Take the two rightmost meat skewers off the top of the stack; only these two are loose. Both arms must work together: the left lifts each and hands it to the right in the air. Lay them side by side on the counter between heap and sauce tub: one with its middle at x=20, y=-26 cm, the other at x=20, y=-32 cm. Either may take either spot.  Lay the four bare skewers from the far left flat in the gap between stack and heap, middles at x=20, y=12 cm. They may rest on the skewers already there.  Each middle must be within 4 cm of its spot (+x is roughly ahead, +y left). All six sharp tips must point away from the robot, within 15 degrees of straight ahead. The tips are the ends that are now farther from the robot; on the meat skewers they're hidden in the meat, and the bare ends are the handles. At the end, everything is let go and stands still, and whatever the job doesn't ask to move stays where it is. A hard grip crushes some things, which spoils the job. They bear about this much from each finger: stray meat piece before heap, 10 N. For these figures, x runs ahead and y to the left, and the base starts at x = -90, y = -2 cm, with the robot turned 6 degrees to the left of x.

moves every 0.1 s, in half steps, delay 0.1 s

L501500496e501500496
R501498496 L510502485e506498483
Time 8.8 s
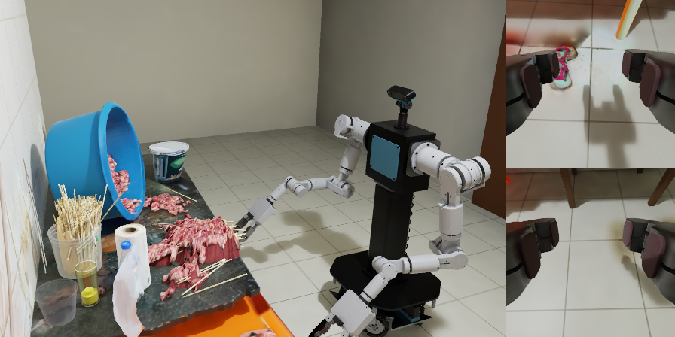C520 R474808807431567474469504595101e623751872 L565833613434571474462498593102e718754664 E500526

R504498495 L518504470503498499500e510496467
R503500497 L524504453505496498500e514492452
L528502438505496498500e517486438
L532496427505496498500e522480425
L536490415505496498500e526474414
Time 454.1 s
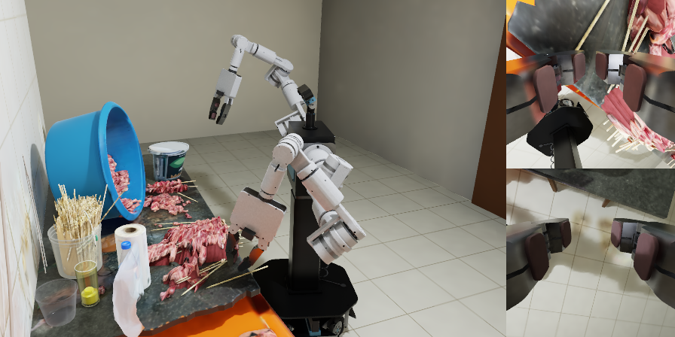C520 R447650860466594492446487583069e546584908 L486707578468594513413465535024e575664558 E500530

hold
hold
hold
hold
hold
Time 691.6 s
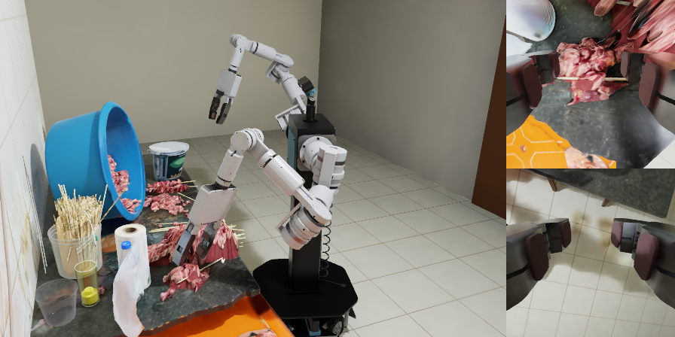C520 R447650860466594493446487583067e546578912 L446700578460591498557527578101e548652561 E500530

R500500500500500500506
hold
hold
hold
hold
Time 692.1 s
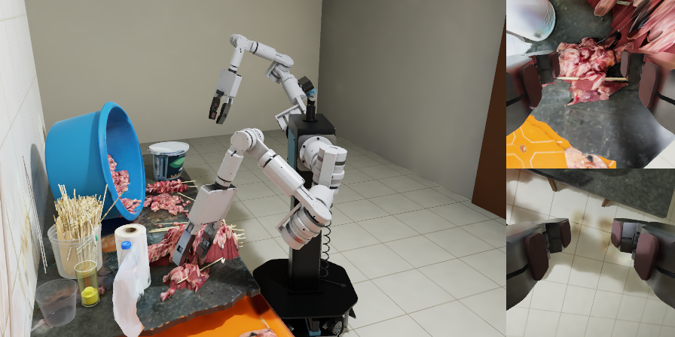C520 R447650860466594493446487583073e546578912 L446700578460591498557527578101e548652561 E500530

hold
hold
hold
hold
hold
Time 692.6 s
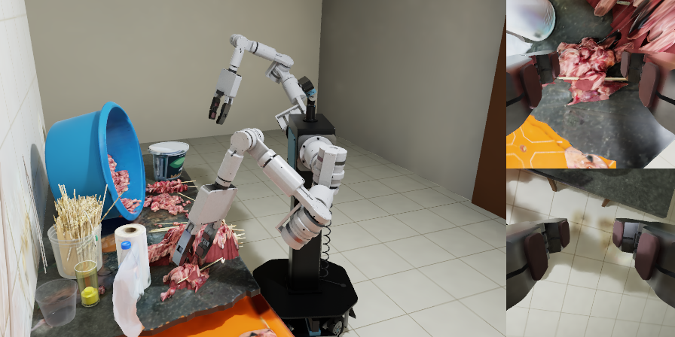C520 R447650860466594493446487583071e546578912 L446700578460591498557527578101e548652561 E500530

hold
R500498500500500500505
hold
hold
hold
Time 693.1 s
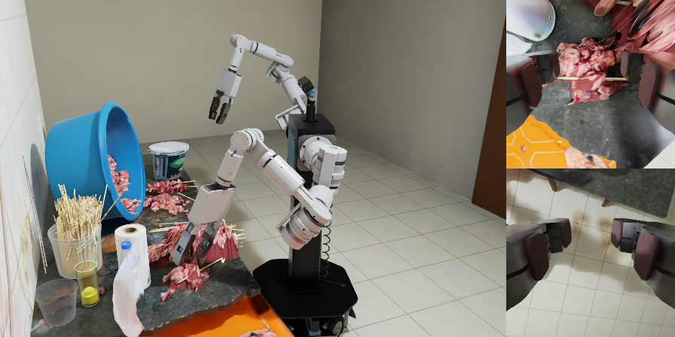C520 R447650860466594493446487583068e546578912 L446700578460591498557527578101e548652561 E500530

R500500500500500500505
hold
hold
hold
hold
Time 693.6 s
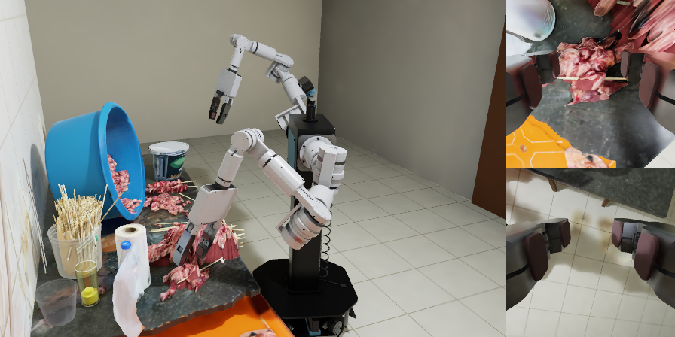C520 R447650860466594493446487583073e546578912 L446700578460591498557527578101e549652561 E500530

L500512500
L500524500
R500500500500500500506 L502530500
L502518500
L502518498
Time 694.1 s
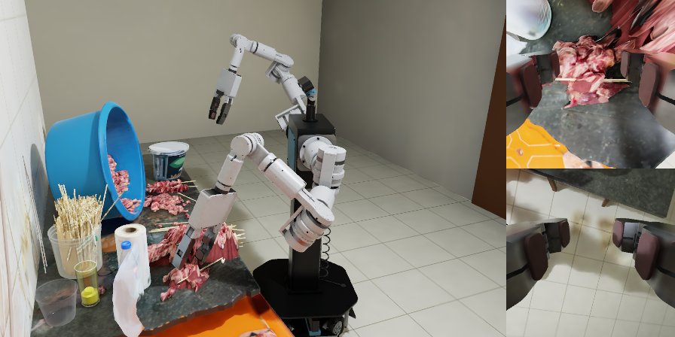C520 R447650860466594493446487583069e546578912 L446704578460591498557527578101e551654560 E500530

L502522498
L508514494
L510504493
L508500493
L508500494
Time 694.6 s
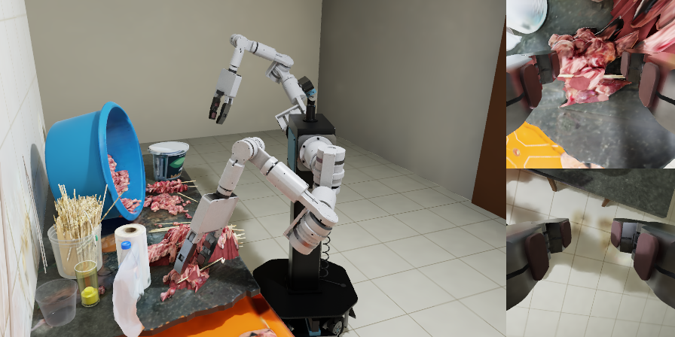C520 R447650860466594493446487583071e546578912 L447707576460591498556527578101e554655560 E500530

L508500494
L508500494
L504498498e496508502
R500498500500500500505 Le492508502
L498490504
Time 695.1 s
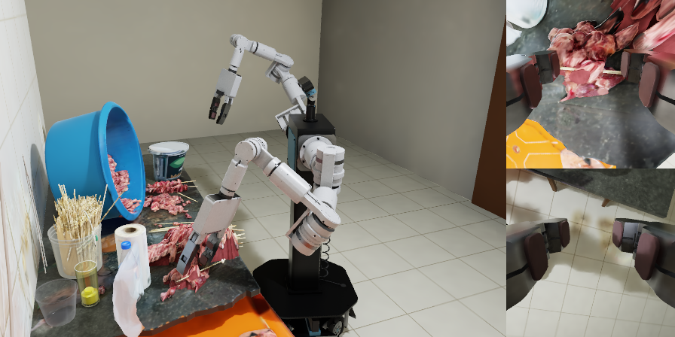C520 R447650860466594493446487583073e546578912 L449707576459591498556527578101e554655560 E500530

L496478504
L496472504502500500460
R500500500500500500505 L498470502502500500460
L498468500500500500495
L498468502500500500491
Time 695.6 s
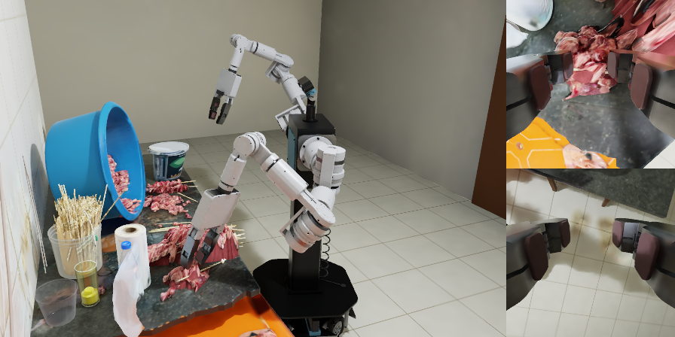C520 R447650860466594493446487583068e546578912 L449701575460592498556526579051e550654561 E500530

L498470502
L498474502500500500505
L502480498500500500472
L504484496500502500472
R500500500500500500505 L502490498
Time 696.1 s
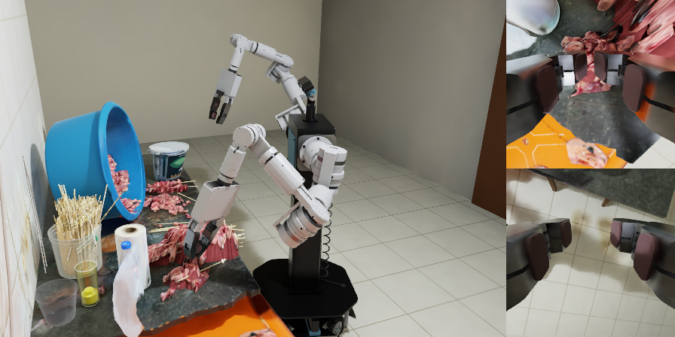C520 R448650860466594493446487583070e546578912 L449695575461592498557526578021e547652561 E500530

L500496500
hold
hold
R500498500500500500505
hold
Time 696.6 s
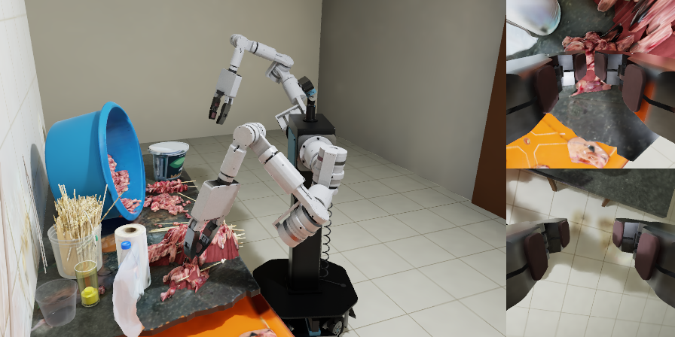C520 R448650860466594493446487583073e546578912 L449695575460592498557526578023e547652561 E500530

hold
hold
hold
hold
hold
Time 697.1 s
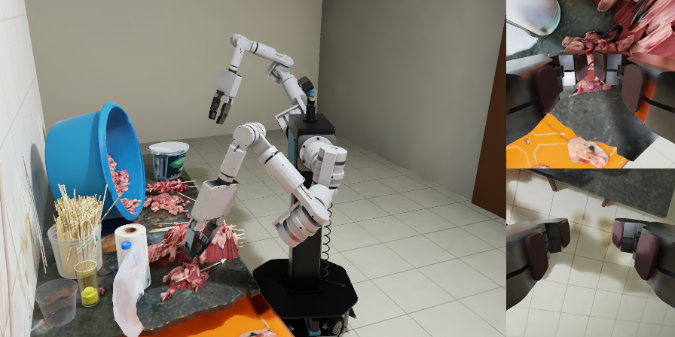C520 R448650860466594493446487583068e546578912 L449695575460592498557526578021e547652561 E500530

hold
hold
hold
hold
R500500500500500500505
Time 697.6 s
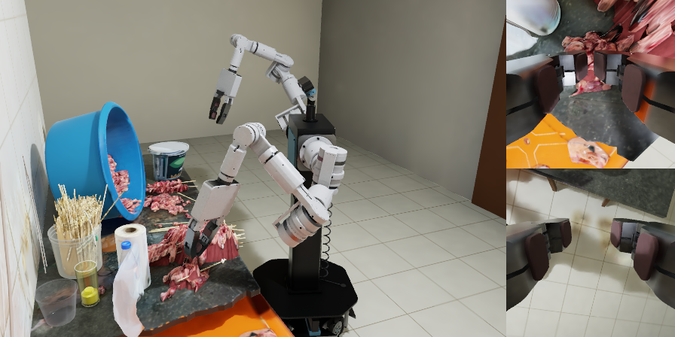C520 R448650860466594493446487583072e546578912 L449695575460592498557526578023e547652561 E500530

hold
hold
hold
R500500500500500500505
hold
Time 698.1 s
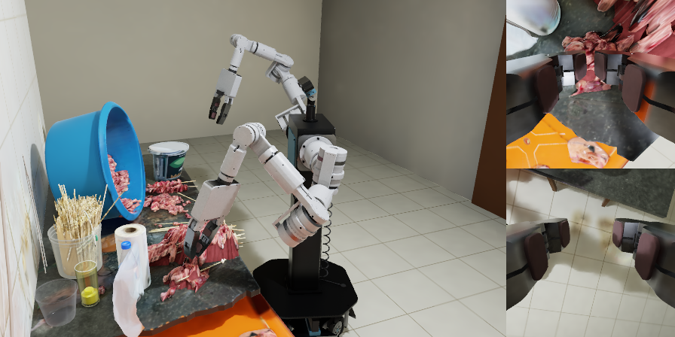C520 R448650860466594493446487583072e546578912 L449695575460592498557526578022e547652561 E500530

hold
hold
hold
hold
hold
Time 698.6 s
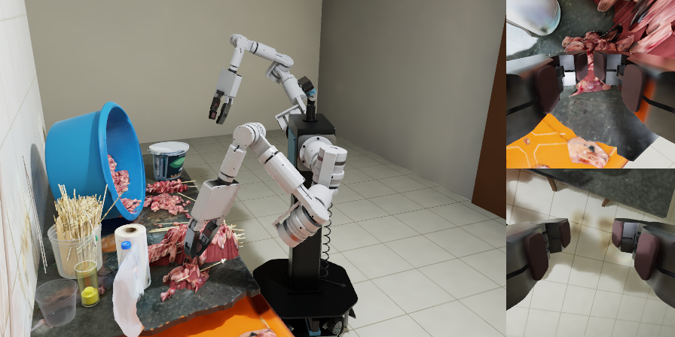C520 R448650860466594493446487583067e546578912 L449695575460592498557526578022e547652561 E500530

R500500500500500500505
hold
hold
hold
R500500500500500500505
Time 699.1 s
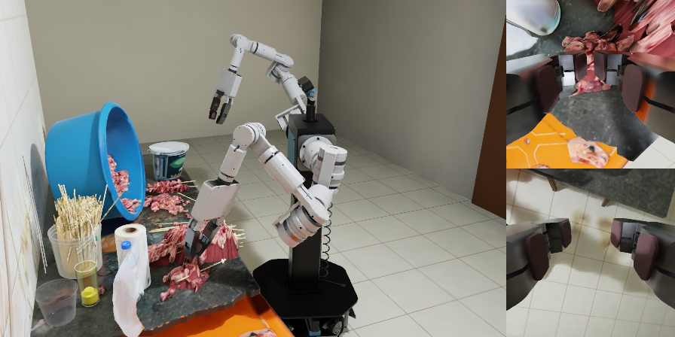C520 R448650860466594493446487583073e546578912 L449695575460592498557526578023e547652561 E500530

hold
hold
hold
hold
hold
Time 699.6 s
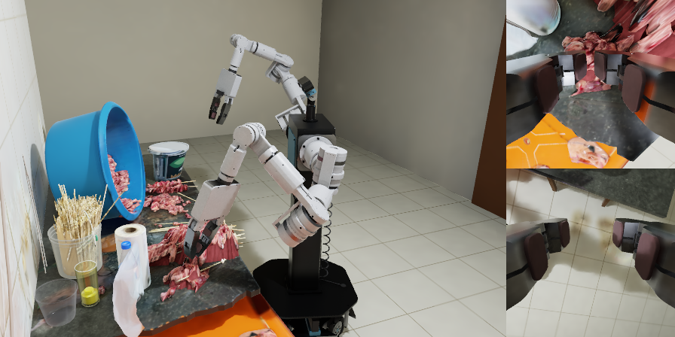C520 R448650860466594493446487583071e546578912 L449695575460592498557526578022e547652561 E500530

hold
R500500500500500500505
hold
hold
hold
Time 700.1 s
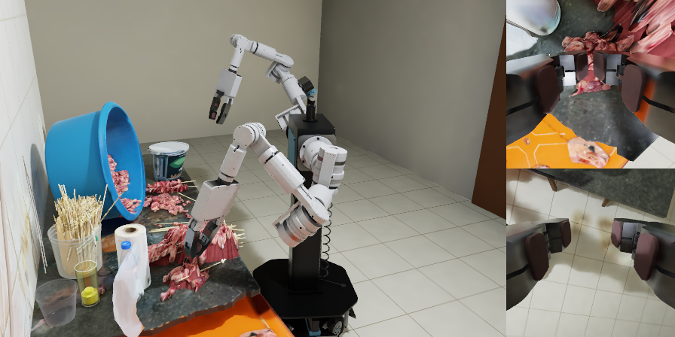C520 R448650860466594493446487583068e546578912 L449695575460592498557526578022e547652561 E500530

R500498500500500500505
hold
hold
hold
hold
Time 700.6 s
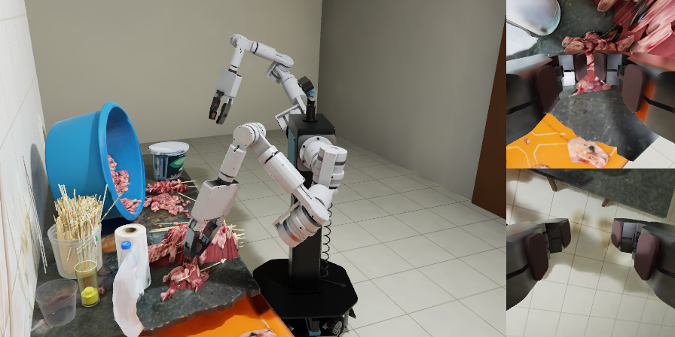C520 R448650860466594493446487583073e546578912 L449695575460592498557526578023e547652561 E500530

hold
hold
R500500500500500500505
hold
hold
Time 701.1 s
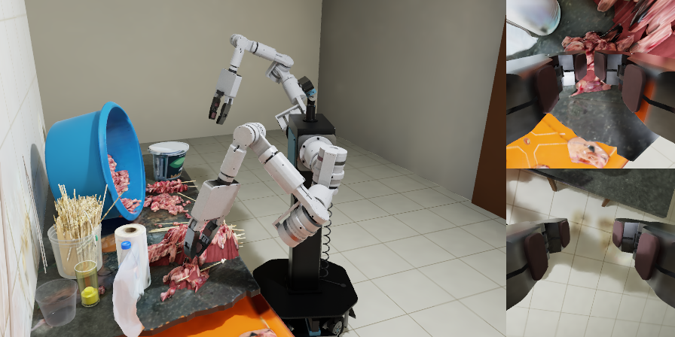C520 R448650860466594493446487583070e546578912 L449695575460592498557526578022e547652561 E500530

hold
R500500500500500500505
hold
hold
hold
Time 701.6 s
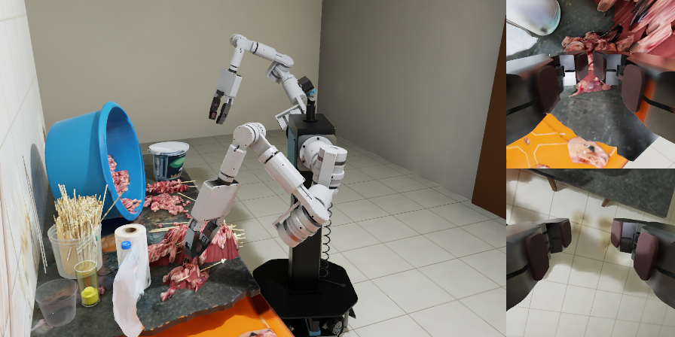C520 R448650860466594493446487583068e546578912 L449695575460592498557526578023e547652561 E500530

R500500500500500500505 L500500502500498500500e500500500
L502502504502494500500e498498500
L504506506506488496500e496498502
L506508508508482494500e490494503
L507512510510476493500e490494503
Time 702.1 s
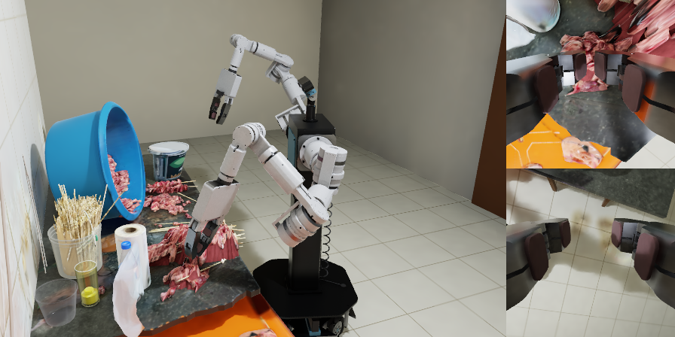C520 R447650860466594493446487583073e546578912 L450696576462593499550522584023e546651562 E500530

L507512512510472493500e488492503
L509512515513468491500e486490505
R500498500500500500505 L511512517515466491500e484490505
L511512517513462489500e484490507
L513514517513458489500e480486507
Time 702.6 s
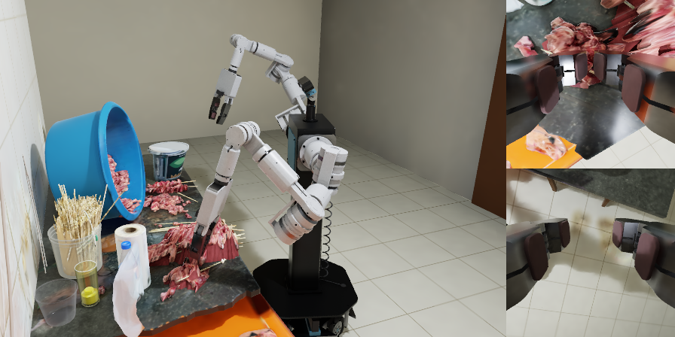C520 R447650860466594493446487583069e546578912 L453699580471596500522507597021e542649563 E500530

L513512517513456489500e482488507
R500500498500500500506 L515512515511456487500e479486509
L515512517511454487500e479484509
L517510517509454487500e481486509
L517508515507454486500e481486509
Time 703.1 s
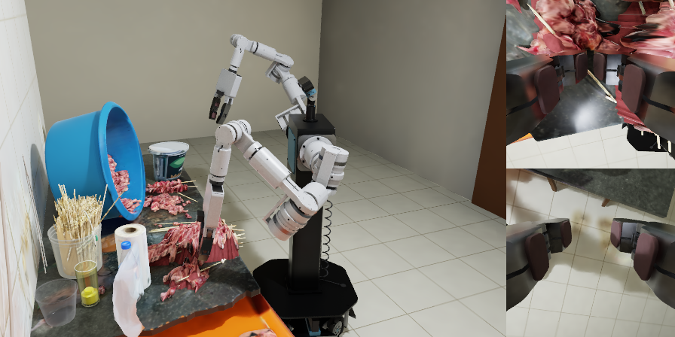C520 R448650860466594493446487583071e547578912 L457703584482598500479496598023e537645565 E500530

L515506513507454488500e481486509
L515506511505456488500e486488507
L517504511503458488500e485486509
R500500500500500500505 L515502509503460490500e486488507
L514502507500464492500e490490507
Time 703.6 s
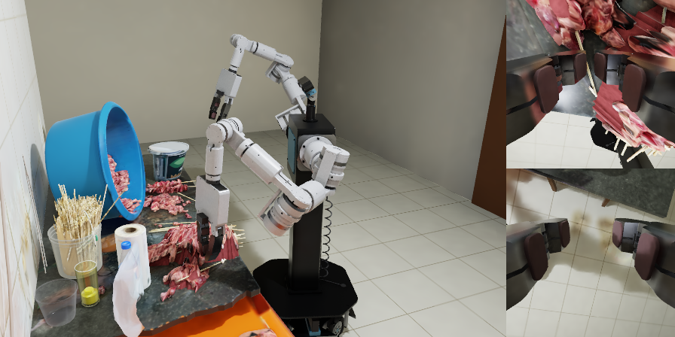C520 R448650860466594493446487583072e547578912 L461704587493600500440496580022e532642567 E500530

L512502507500468492500e490490507
L510500507500474494500e490490505
R500500500500500500505 L510500505500478494500e494492504
R500498500 L506500502500484496500e494494504
L502500502498490498500e496498502
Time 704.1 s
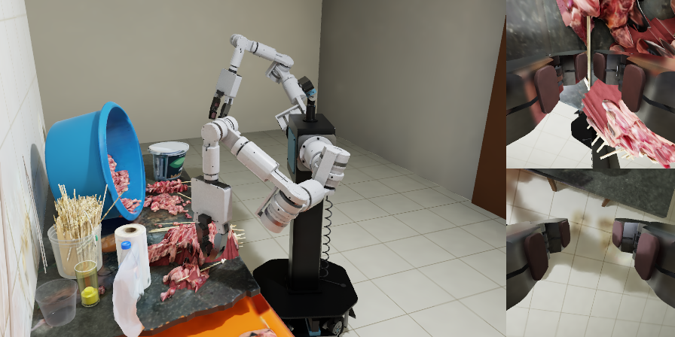C520 R448650860466594493446487583067e547578912 L464705588498600500423499564022e530640569 E500530

Le498498500
hold
hold
hold
R500500500500500500505
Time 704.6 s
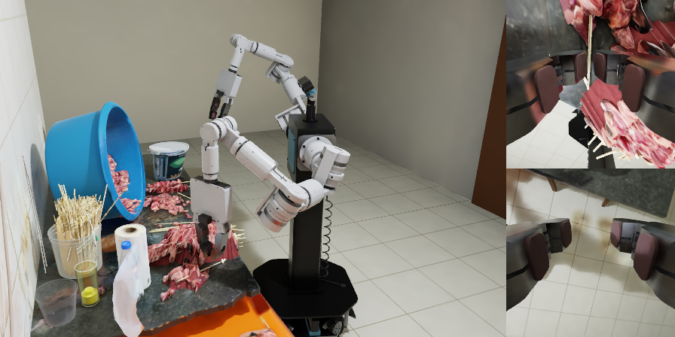C520 R448650860466594493446487583070e547578912 L464705589499600499422500563023e530640569 E500530

hold
hold
hold
R500500502500500500505
hold
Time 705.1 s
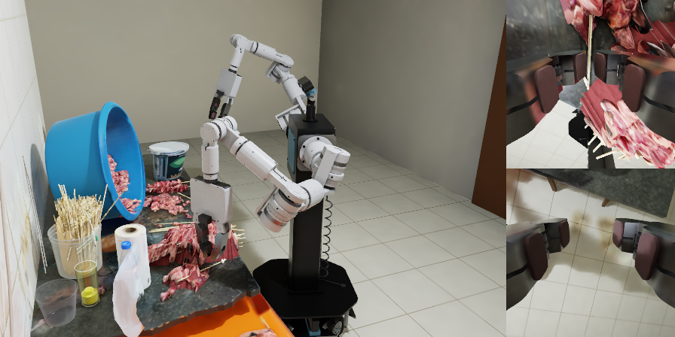C520 R448650860466594493446487583072e547578912 L464705589499600499422500563022e530640569 E500530

hold
hold
hold
hold
hold
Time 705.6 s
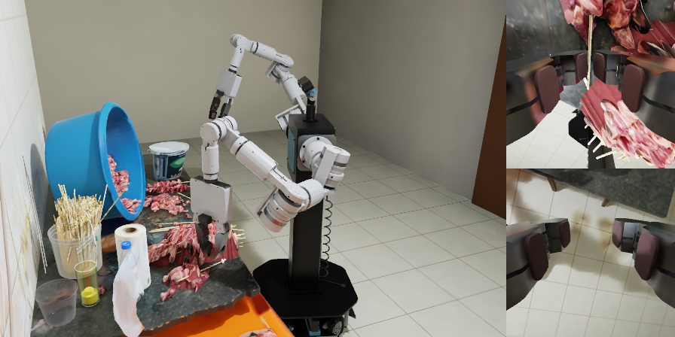C520 R448650860466594493446487583068e547578912 L464705589499600499422500563022e530640569 E500530

hold
hold
hold
hold
R500500500500500500505
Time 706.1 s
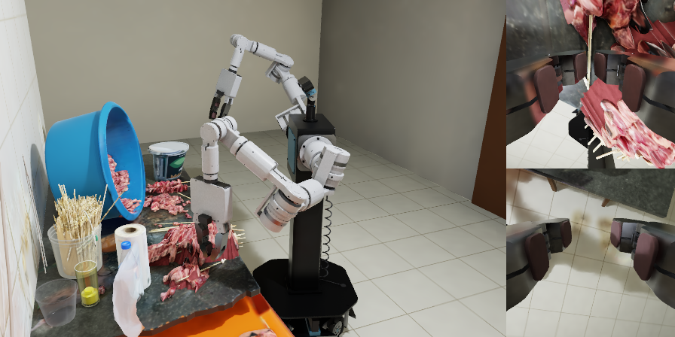C520 R448650860466594493446487583072e547578912 L464705589499600499422500563023e530640569 E500530

R500500500
hold
hold
R500498500500500500506
hold
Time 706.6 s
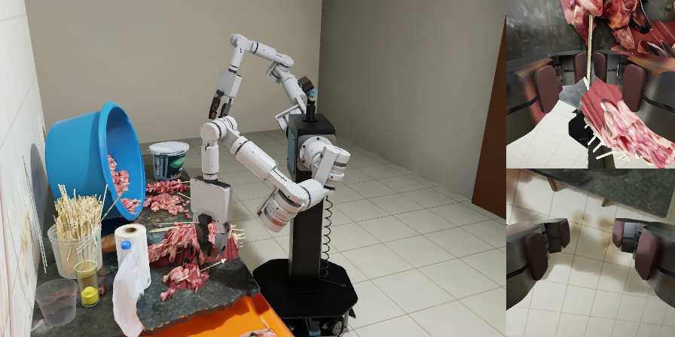C520 R448650860466594493446487583072e547578912 L464705589499600499422500563021e530640569 E500530

hold
hold
hold
hold
hold
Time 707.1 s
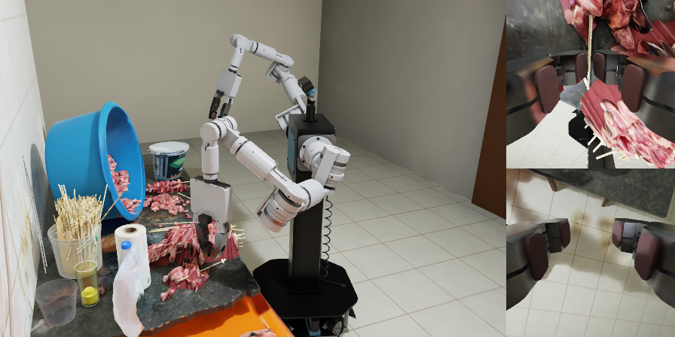C520 R448650860466594493446487583068e547578912 L464705589499600499422500563023e530640569 E500530

hold
hold
hold
hold
R500500500500500500505
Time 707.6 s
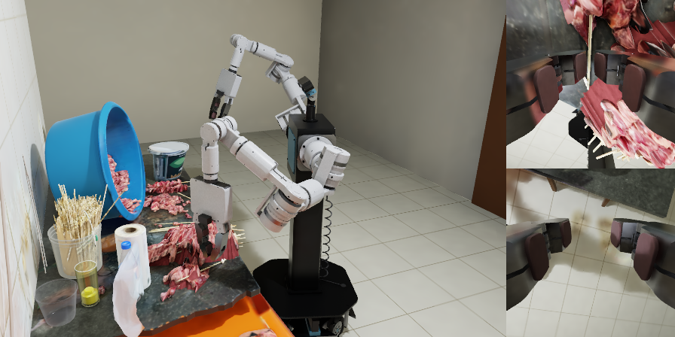C520 R448650860466594493446487583073e547578912 L464705589499600499422500563023e530640569 E500530

hold
hold
hold
hold
hold
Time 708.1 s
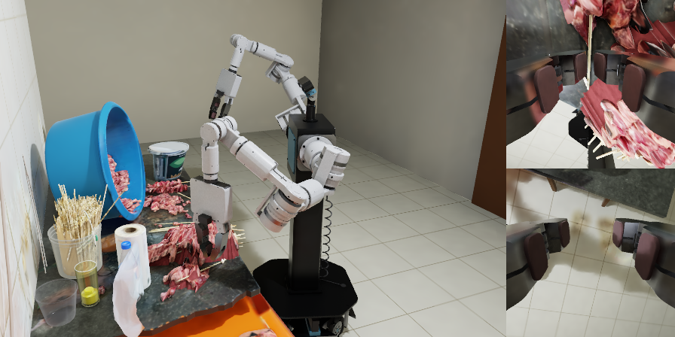C520 R448650860466594493446487583071e547578912 L464705589499600499422500563021e530640569 E500530

hold
R500500500500500500505
hold
hold
hold
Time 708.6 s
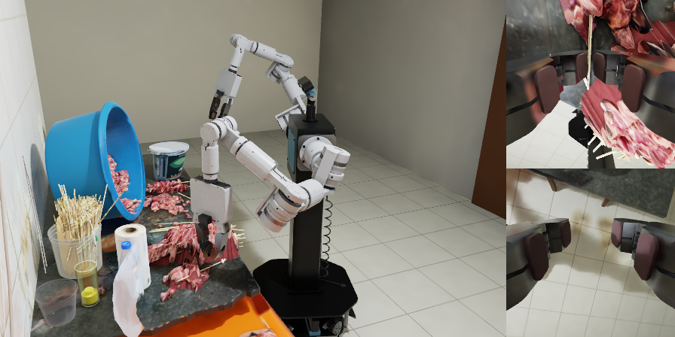C520 R448650860466594493446487583067e547578912 L464705589499600499422500563023e530640569 E500530

R500500500500500500506
hold
hold
hold
hold
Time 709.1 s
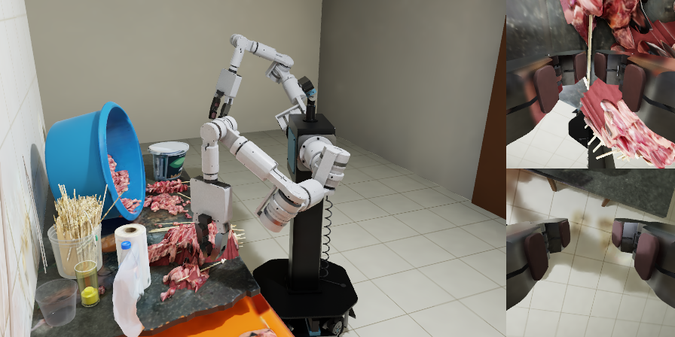C520 R448650860466594493446487583073e547578912 L464705589499600499422500563023e530640569 E500530

hold
hold
R500498500500500500505
hold
hold
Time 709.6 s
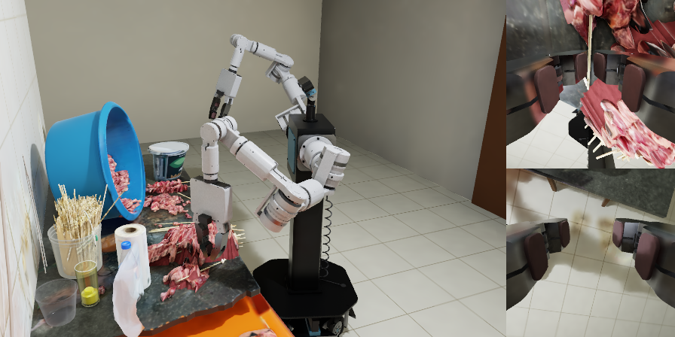C520 R448650860466594493446487583069e547578912 L464705589499600499422500563021e530640569 E500530

hold
R500500500500500500505
hold
hold
hold
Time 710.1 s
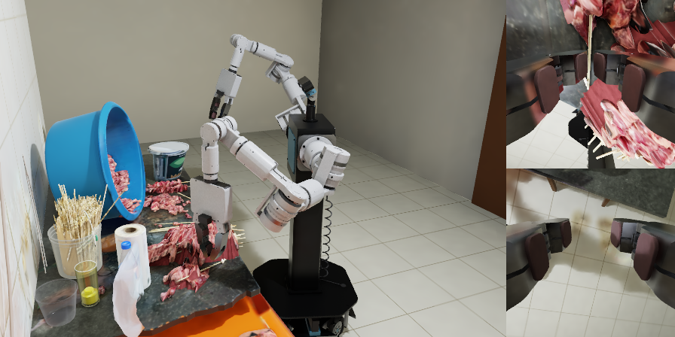C520 R448650860466594493446487583070e547578912 L464705589499600499422500563023e530640569 E500530

hold
hold
hold
R500500500500500500506
hold
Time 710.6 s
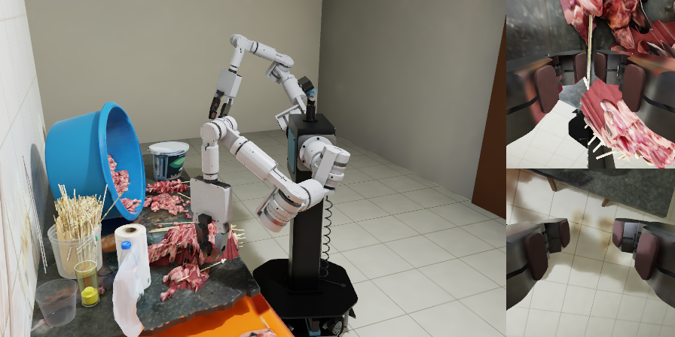C520 R448650860466594493446487583073e547578912 L464705589499600499422500563022e530640569 E500530

hold
hold
R500498500500500500505
hold
hold
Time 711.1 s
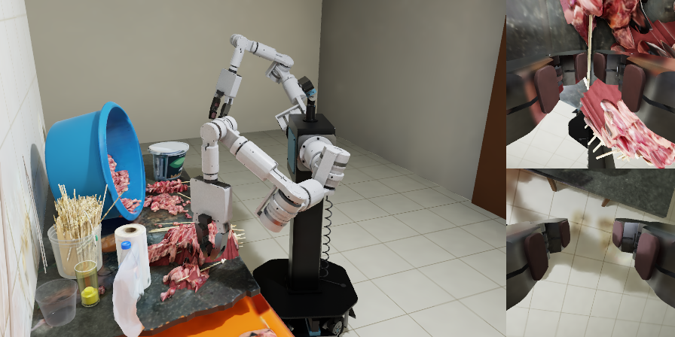C520 R448650860466594493446487583068e547578912 L464705589499600499422500563022e530640569 E500530

hold
hold
hold
hold
R500500500500500500505
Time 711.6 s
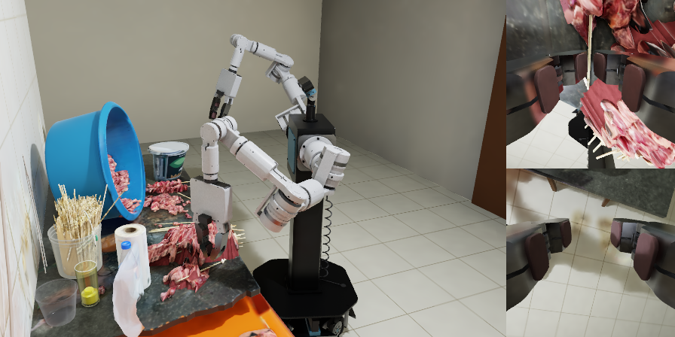C520 R448650860466594493446487583072e547578912 L464705589499600499422500563023e530640569 E500530

hold
hold
hold
R500500500500500500506
hold
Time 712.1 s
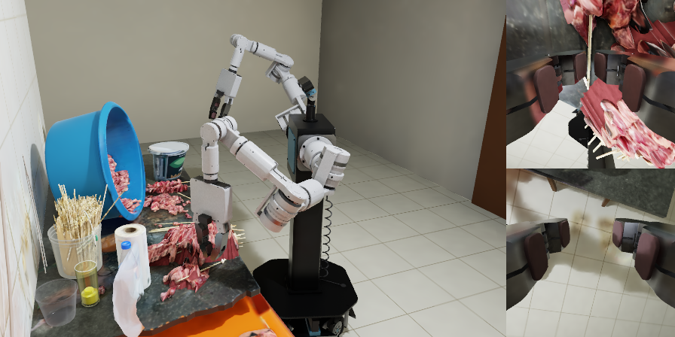C520 R448650860466594493446487583072e547578912 L464705589499600499422500563022e530640569 E500530

hold
hold
hold
hold
hold
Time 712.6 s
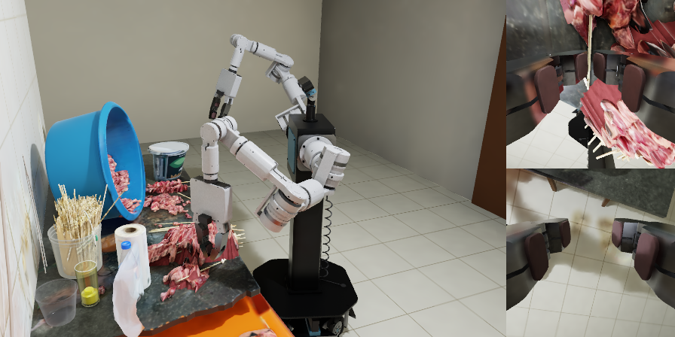C520 R448650860466594493446487583068e547578912 L464705589499600499422500563022e530639569 E500530

R500500500500500500505
hold
hold
hold
R500498500500500500505
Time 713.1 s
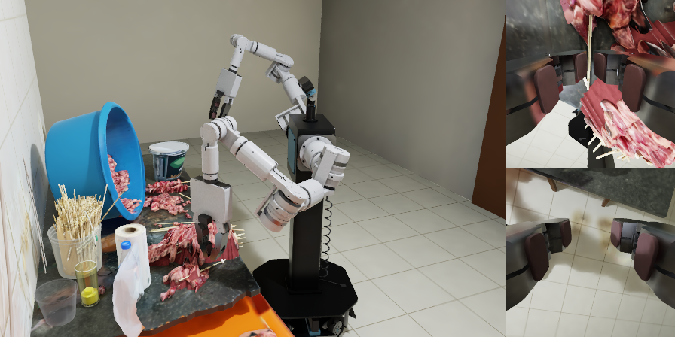C520 R448650860466594493446487583073e547578912 L464705589499600499422500563023e530640569 E500530

hold
hold
L502508498502502500500
R500500500500500500505 L502518498
L500520498500502500500
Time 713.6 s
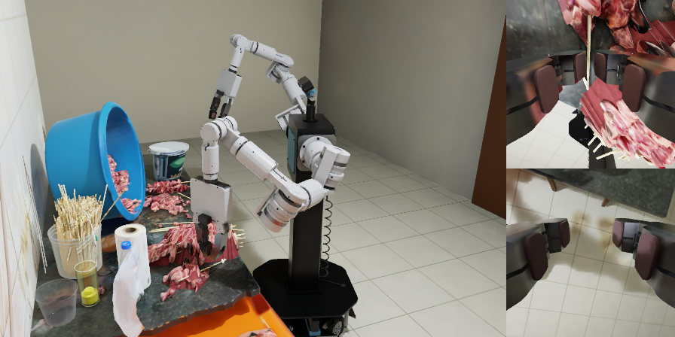C520 R448650861466594493446487583072e547578912 L464706589499600499423499564022e530640569 E500530

L500518500500504500500
L502516500
L502516498
L500514498500502498500
L500512500
